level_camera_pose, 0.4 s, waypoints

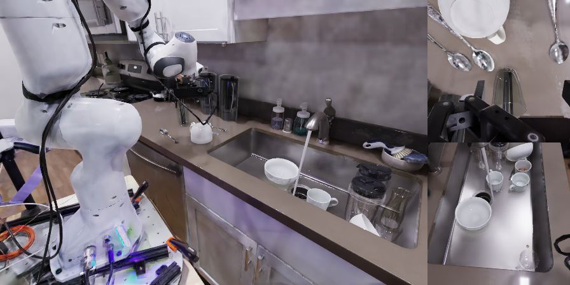R -140 293 956, -13 86 50, -97 0 -24, 88. Camera 467, -1 46 89, 100 2 0
R465573489487586550403500476088

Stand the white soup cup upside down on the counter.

done
